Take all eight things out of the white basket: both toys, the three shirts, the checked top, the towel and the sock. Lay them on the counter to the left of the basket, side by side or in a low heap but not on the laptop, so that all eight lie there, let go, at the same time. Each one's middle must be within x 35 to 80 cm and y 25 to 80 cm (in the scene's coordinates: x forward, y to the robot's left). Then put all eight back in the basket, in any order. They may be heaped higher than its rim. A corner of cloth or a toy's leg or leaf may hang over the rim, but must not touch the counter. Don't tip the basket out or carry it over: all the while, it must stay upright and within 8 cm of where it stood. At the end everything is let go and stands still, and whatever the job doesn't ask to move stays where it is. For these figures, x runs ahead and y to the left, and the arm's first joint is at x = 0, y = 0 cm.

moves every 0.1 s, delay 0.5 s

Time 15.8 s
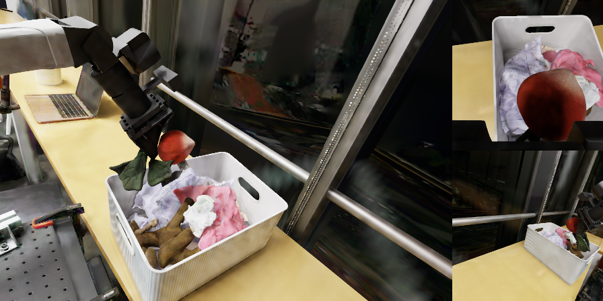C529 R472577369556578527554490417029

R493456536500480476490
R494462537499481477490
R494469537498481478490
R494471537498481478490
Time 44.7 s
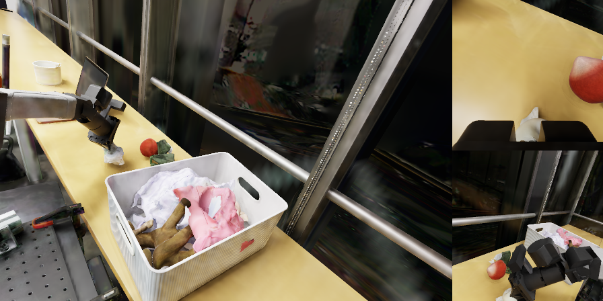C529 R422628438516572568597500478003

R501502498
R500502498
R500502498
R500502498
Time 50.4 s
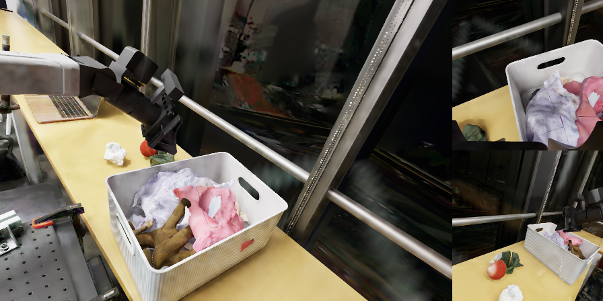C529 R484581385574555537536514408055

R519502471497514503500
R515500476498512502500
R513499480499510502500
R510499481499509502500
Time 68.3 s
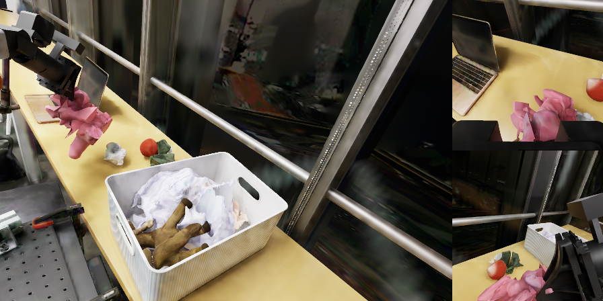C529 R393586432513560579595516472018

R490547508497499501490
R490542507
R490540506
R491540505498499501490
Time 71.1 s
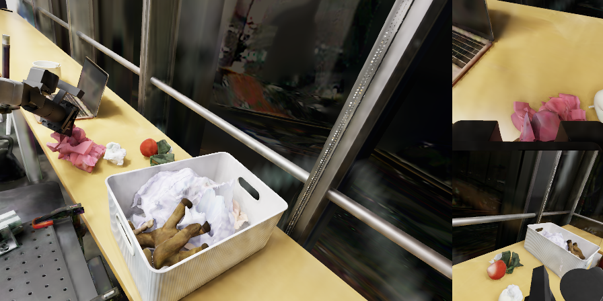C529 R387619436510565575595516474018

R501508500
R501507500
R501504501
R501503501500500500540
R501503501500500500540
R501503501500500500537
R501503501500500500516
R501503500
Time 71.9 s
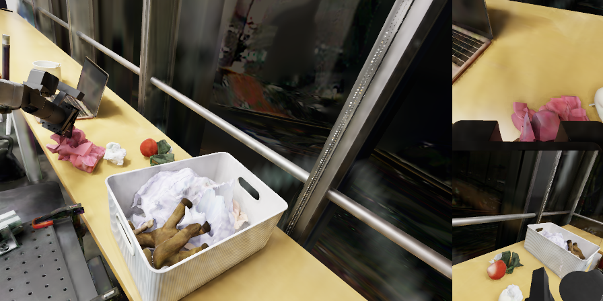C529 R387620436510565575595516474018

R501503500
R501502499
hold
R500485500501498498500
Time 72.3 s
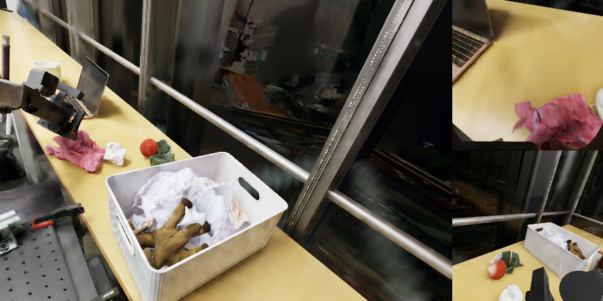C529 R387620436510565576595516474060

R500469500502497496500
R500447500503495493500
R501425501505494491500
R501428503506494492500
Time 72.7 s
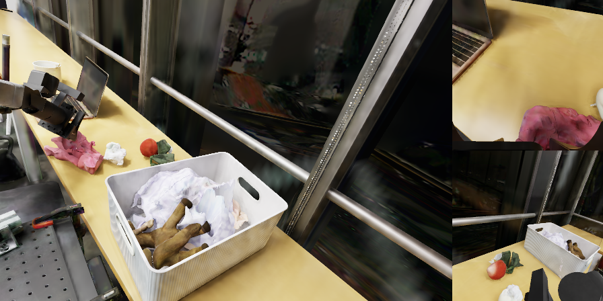C529 R387621436510565575595516474059

R501416499507494491500
R502410494506494490500
R501426492505495492500
R511424482503497492500
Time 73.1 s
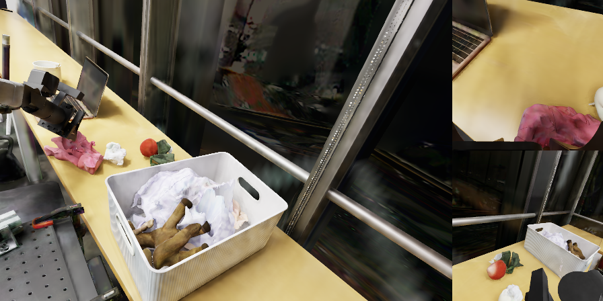C529 R387618436510566574596513476059

R521426471501498492500
R531436464498501494500
R538444460498503496500
R542453458497504498500
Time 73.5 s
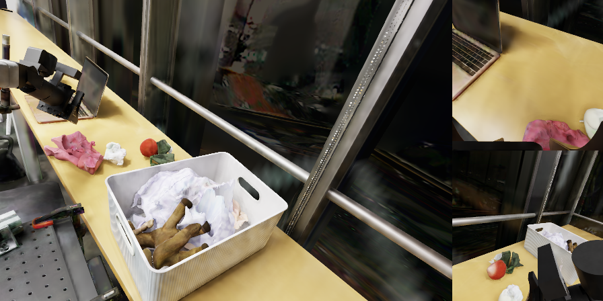C529 R388601439510561579598508482059

R530464467498503498500
R526473466497503499500
R525479464496503500500
R527481459495503501500
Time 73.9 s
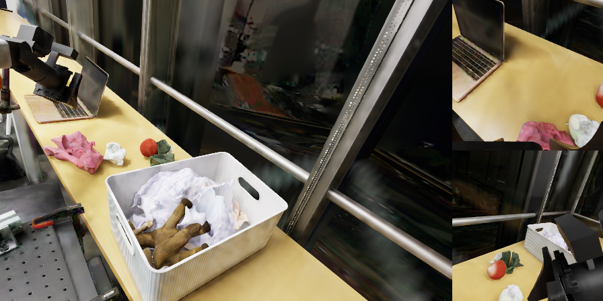C529 R392590434511562578598504482059

R523479466497503500500
R527476466498504500495
R528475465498504500495
R530476460497505501500
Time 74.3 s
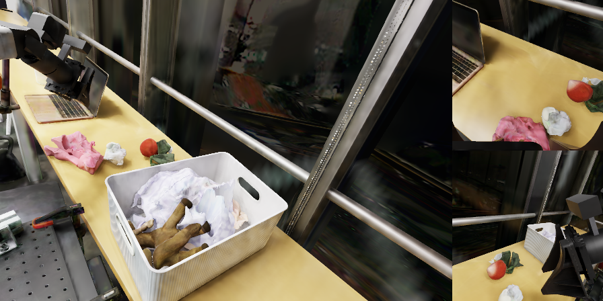C529 R404583426517564575597503475059

R523477465497504501500
R524478464497505501500
R524478464497505501500
R527478461497505501500
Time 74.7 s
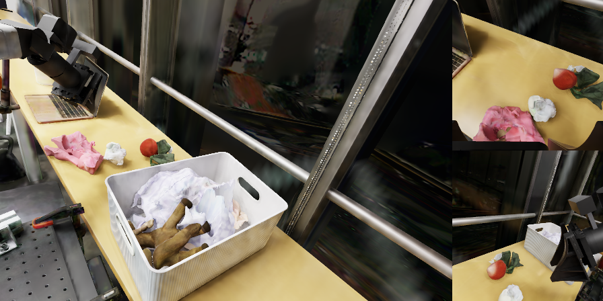C529 R413583419520568571595504470053

R521476466498504501500
R523476465498504500500
R523476464498504501500
R526475461498505501500
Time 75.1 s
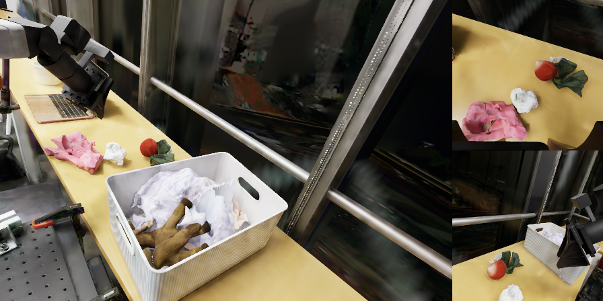C529 R423583411523572566593504462054

R520473467500504500500
R522472467500504499500
R522471467501504498500
R525472464500504499500
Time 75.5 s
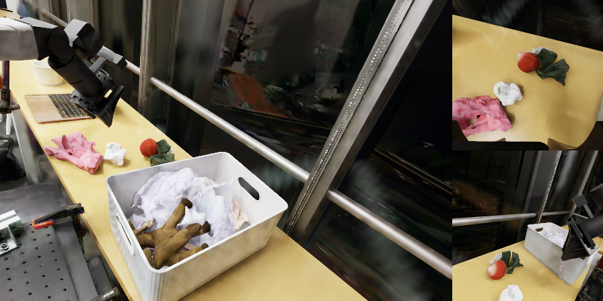C529 R432583403526576560589505455054

R519472470501503498500
R521475468500504498500
R521477468500503498500
R524478465500504498500
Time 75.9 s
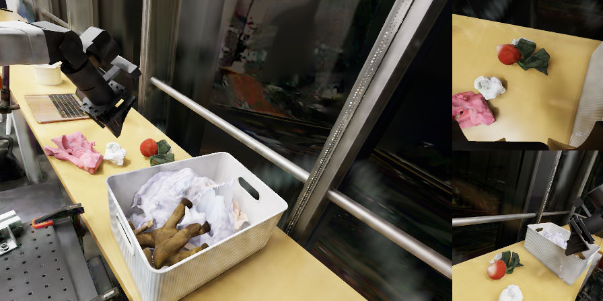C529 R442584394528580553585505448054

R519477471501502498500
R521479469500503498500
R521481468500502498500
R524483466499503498500
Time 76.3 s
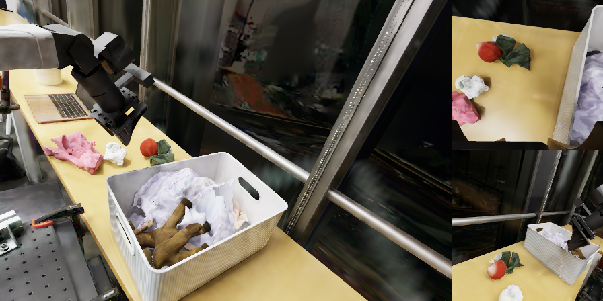C529 R450585386530582549581505442054

R518482472
R520485472499502498500
R521487472499502499500
R525490469498503499500
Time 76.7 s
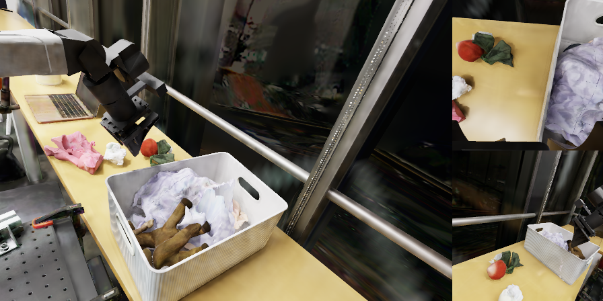C529 R459585377532584545578504437054

R521492475
R522498474497502500500
R521501474496502501500
R521500475496502501500
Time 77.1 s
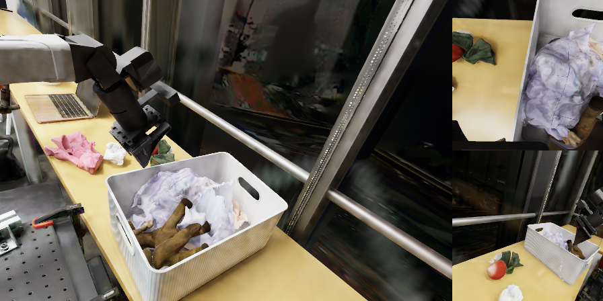C529 R467586370534584542574503433054

R520498476497501501500
R516496478498501501500
R512494482498500500500
R508494486
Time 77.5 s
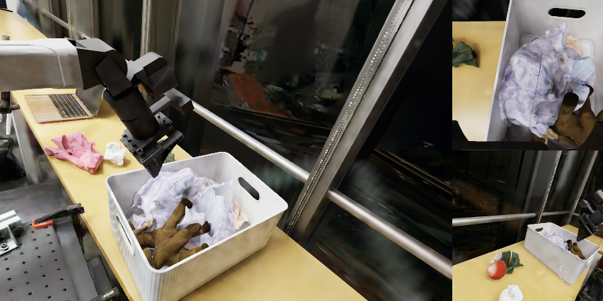C529 R475586362536585538570502429054

R506493489498499500500
R505494490
R505494490
R504494489499499500500
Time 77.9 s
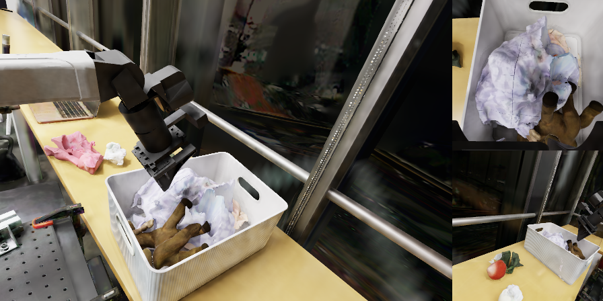C529 R483588354536587534566502425054

R504494489
R504493490499500500500
R502492493
R501492495
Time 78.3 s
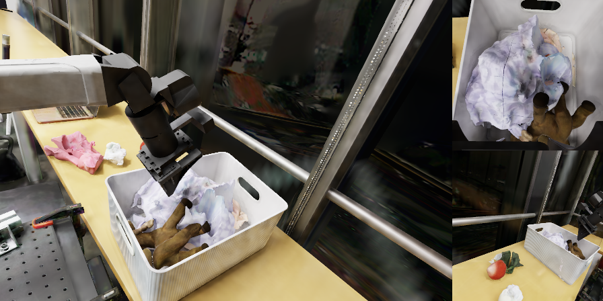C529 R485589353536587533566501425054

R499492495
R498492495
R498492496
R499492496
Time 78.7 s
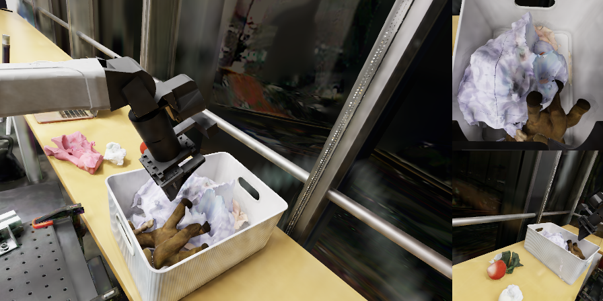C529 R487589350536588532565501424054

R499492496
R500494497
R499497498
R499498499
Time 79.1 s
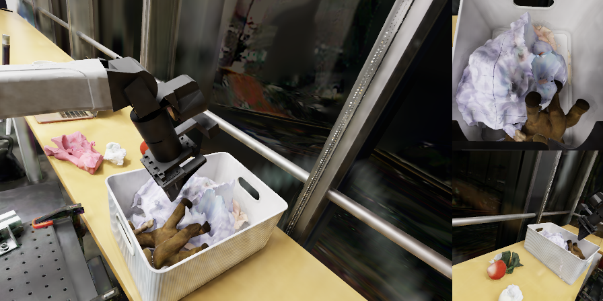C529 R487589350536588532565501424054

R499498501
R500498501
R500498501
R500498501
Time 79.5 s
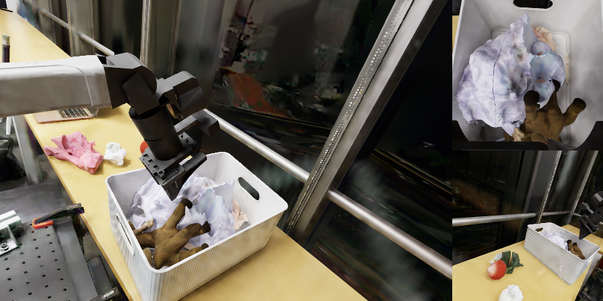C529 R487588349536588531566500425054

R500498501
R500498501
R500498501
R500498501
hold
R507507505
R513516509
R520528512
R524539515
R519536512
R516535510
R512531508
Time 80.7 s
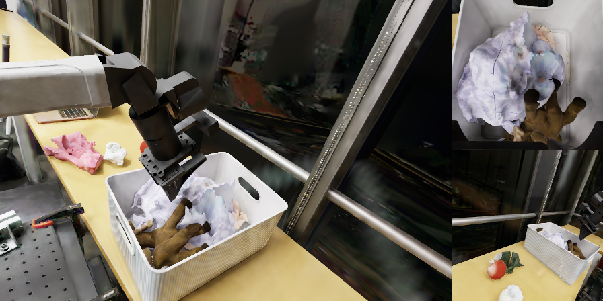C529 R488588349536588532566500425054

R511531507
R509533506
R508533505
R506531504
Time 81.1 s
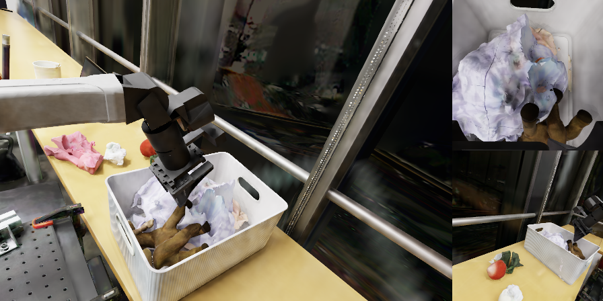C529 R493595352536588532566500425054

R505526503
R504524502
R503524502
R503526502
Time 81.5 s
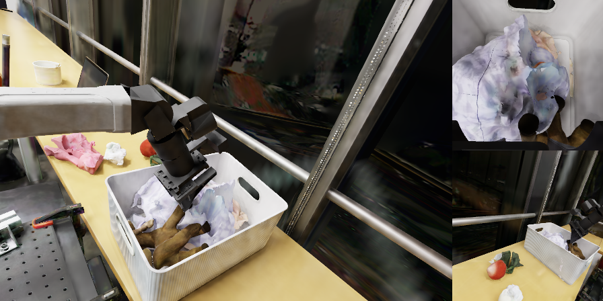C529 R495600354537587533566500425054

R502527502498500503500
R502524501
R500522501499500503500
R499520500498500503460
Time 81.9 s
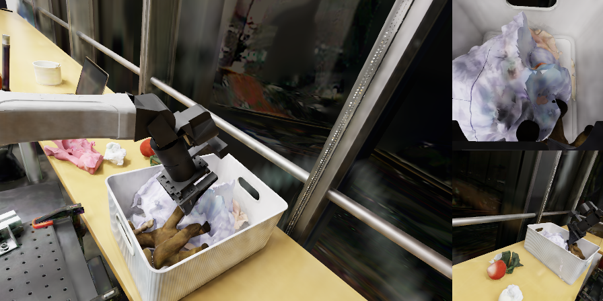C529 R497603355538586533566500425054

R499518500498500503460
R500516499498500502461
R500516499498500502479
R500516499498500502479
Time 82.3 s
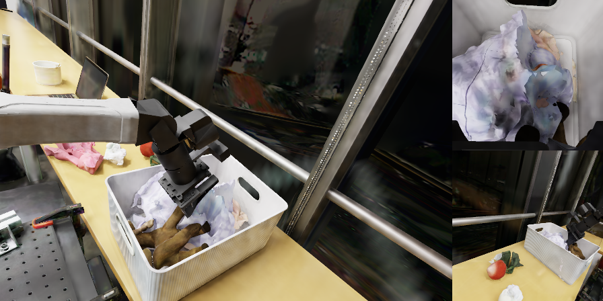C529 R497605355538586533566500425054

R499514499498500502479
R499513499
R498513498498500503490
R498512497498500503490
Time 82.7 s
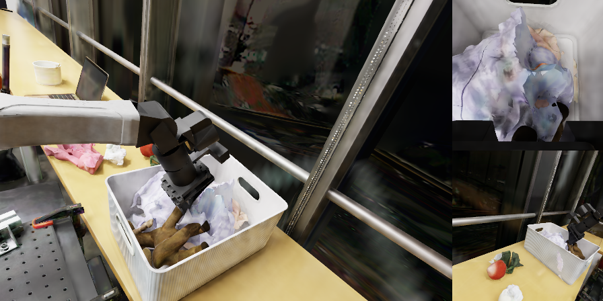C529 R497606356538587533566500425022

R497511497498500503490
R495510497498500503490
R495509496498500503490
R494508496498500504490
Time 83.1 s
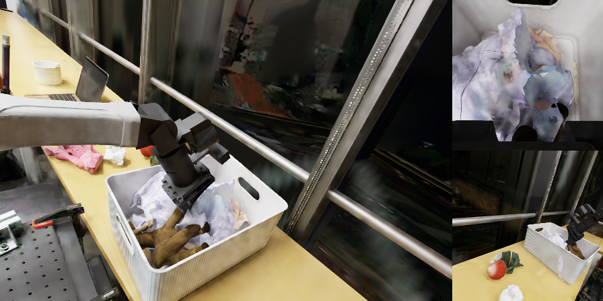C529 R498607356538586534566500425022

R493507496498500504490
R493507496498500504490
R493506496498500504490
R493506496498500504490
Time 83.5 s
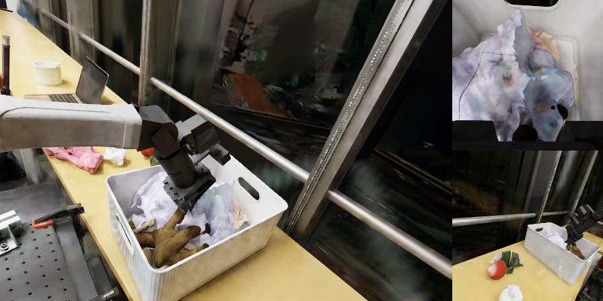C529 R499607357539586534566500425022

R493506496498500504490
R493506496498500504490
R493506496498500504490
R493506496498500504490
R493506496498500504490
R493505496498500504490
R494495496500501502490
R495484497501500500490
R496469498504500497490
R497453499506500494490
R498436500509500491490
R499420500511500488490
R499421501511500488490
R500423501511501488490
R501428502511501488490
R502418503512501485490
R503419503512501485490
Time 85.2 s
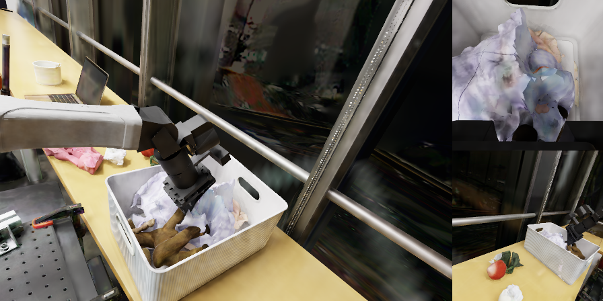C529 R499607356539586534566500425022

R503420503512501485490
R503424503512501485490
R504428504512501485490
R505416504514501483490
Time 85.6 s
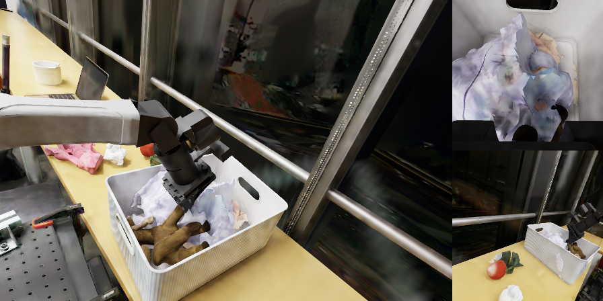C529 R498605356538586535566501425021

R506418504513501484490
R505424505512501484490
R504435505511501486490
R502446503509500488490
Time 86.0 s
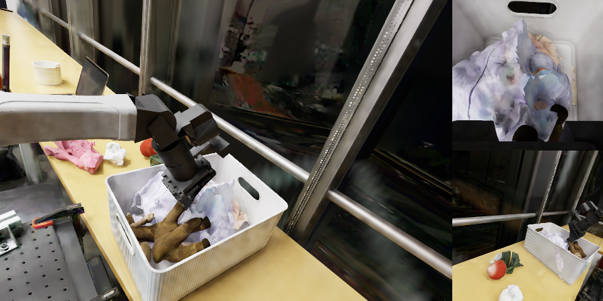C529 R498602356539585536567501425021

R502452503508500489490
R503453503508500490490
R503455503508500490490
R503461503507501491490
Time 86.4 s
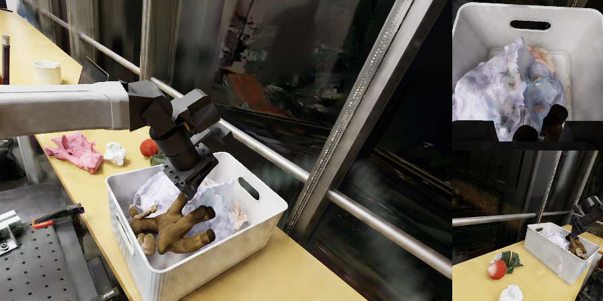C529 R499594356543581539566501425021

R503473502505501493490
R504487502503501496490
R505501501
R503510501
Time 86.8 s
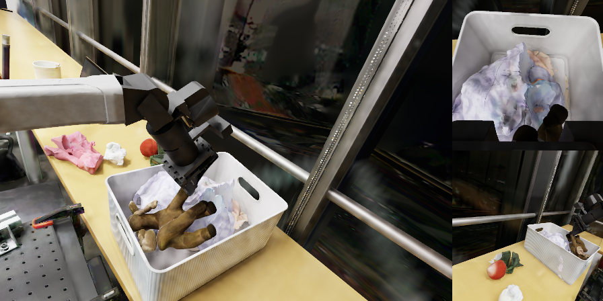C529 R498589356545579541567501425021

R502511500
R502511500
R502511500
R501511500
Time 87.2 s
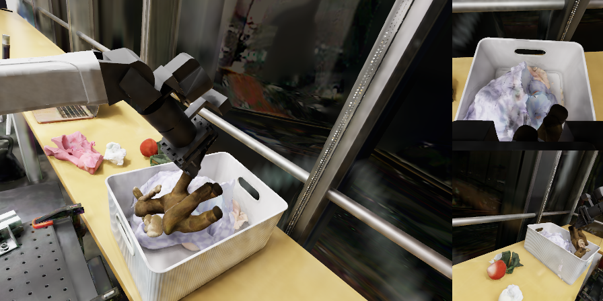C529 R499578357552572546566500425021

R501510500
R501510500
R500508500
R500505500
R499502499
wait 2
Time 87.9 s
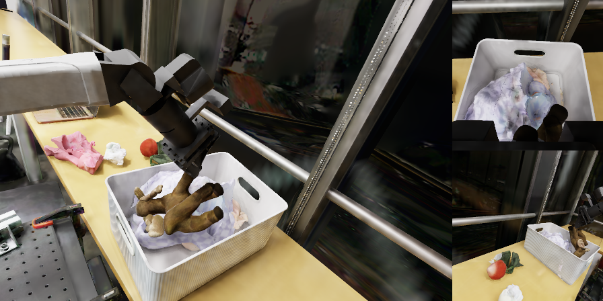C529 R499579357552573546566500425021

hold
hold
hold
hold
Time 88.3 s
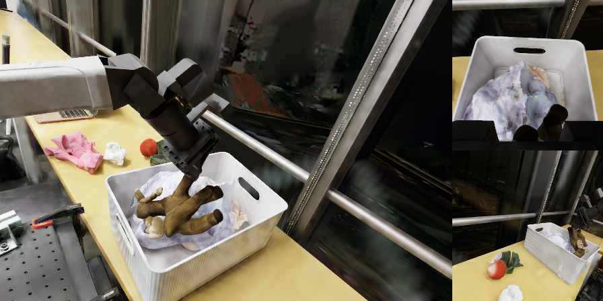C529 R499581357551573545566501425021

R500498500
R500498500
R498484501502500496490
R497470501505500493490
R494450503509500489490
R490429504512500485490
R483413511515499481490
R486427510513498484490
R481431516513497485490
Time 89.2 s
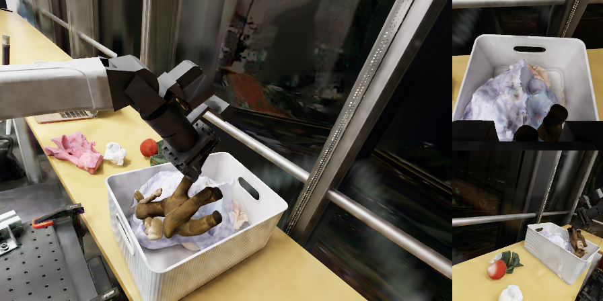C529 R499582357550574545566501425021

R475449523510495489490
R469461530509494492490
R465464531508493493490
R463469532507493494490
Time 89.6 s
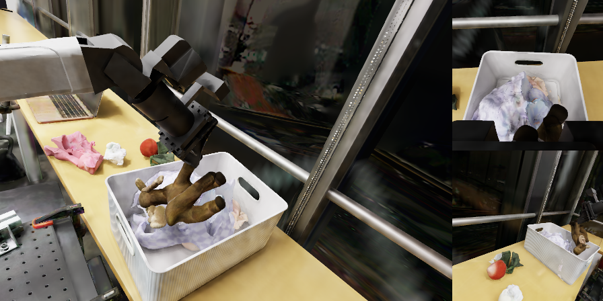C529 R497565357560562551565500424021

R463472531506493494490
R463476530505493495490
R463481530504493495490
R464482529504493496490
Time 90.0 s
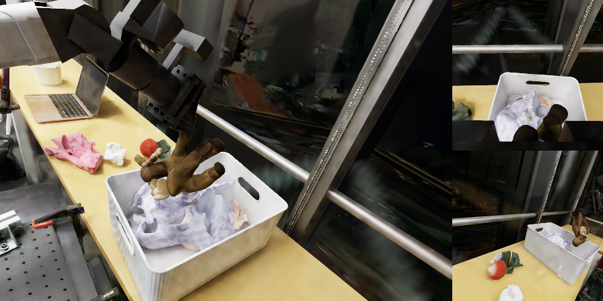C529 R491556364561554558569500428021

R465483528504494496490
R465482528504494496490
R465482528504494496490
R464483528504494496490
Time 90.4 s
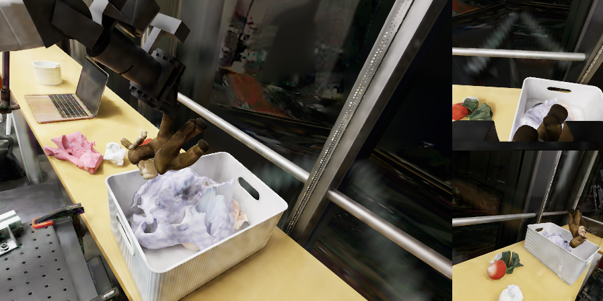C529 R480553375556551565576501435021

R464484528504494497490
R465486529504494497490
R467488529503494497490
R469493530502494498490
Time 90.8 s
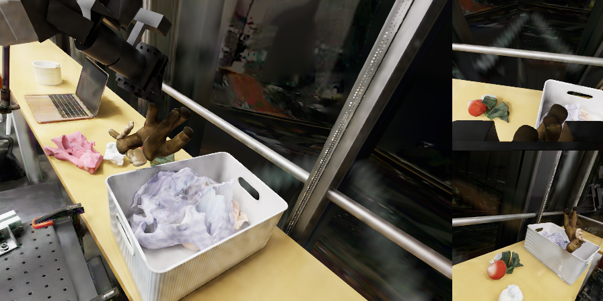C529 R470553385550551570581501442021

R471499532501495499490
R472507532500495500490
R475520529497496501490
R476526527496497502490
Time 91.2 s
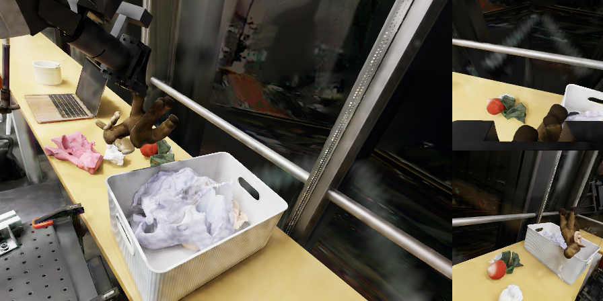C529 R458553394544550575586501449021

R479529526495498502490
R483535523494498502490
R485541521493499503490
R487543519492499503490
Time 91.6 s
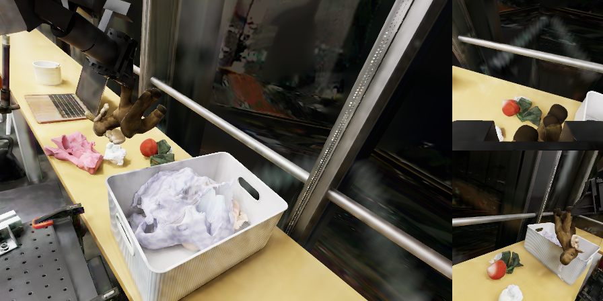C529 R448553403538550578590501456021

R488544518492500503490
R487545518492499503490
R486545517492499503490
R486545517491499503490
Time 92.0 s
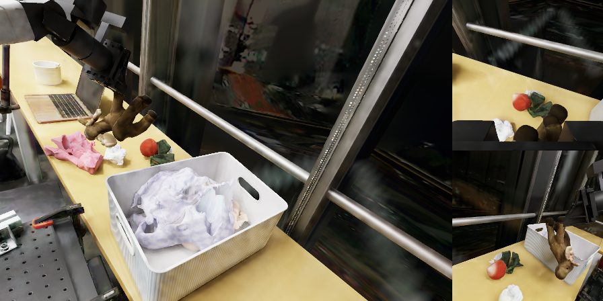C529 R441562410533555577592501460021

R486546517491499503490
R487543516492500503490
R490525512495500501490
R491515510497500500490
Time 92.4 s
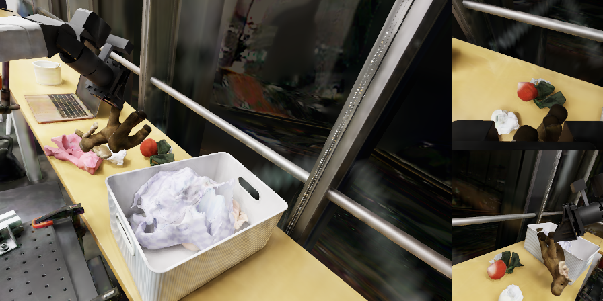C529 R437576415529563572592501462021

R492508510498500500490
R492509510498500500490
R492513509497500500490
R491515504496500501490
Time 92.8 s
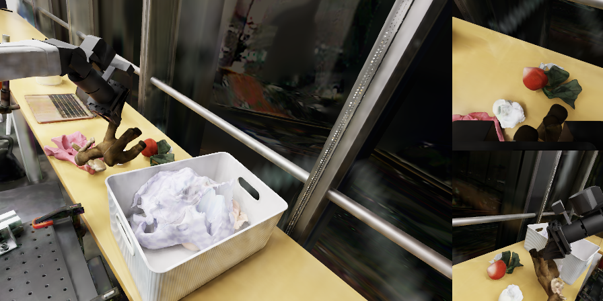C529 R433594419524573564593501464021

R492514503496500501490
R493510503496500500490
R493509504497500500490
R492509504497500500490
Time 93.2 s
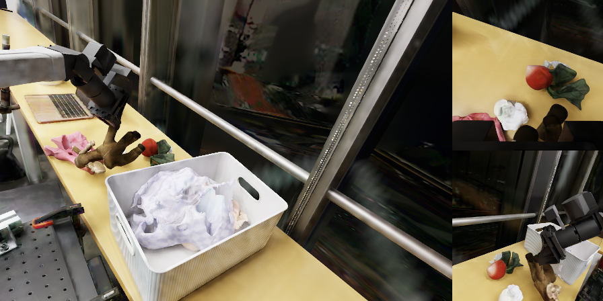C529 R432595421524573564593501464021

R492510504496500501490
R492510504496500500490
R493507503497500500490
R493506499
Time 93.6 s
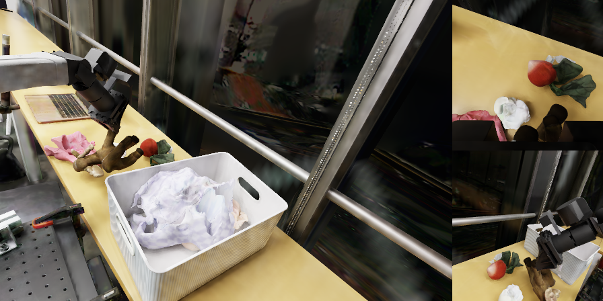C529 R432600422523575562593501464021

R494503499
R494503499
R494503499
R495503499
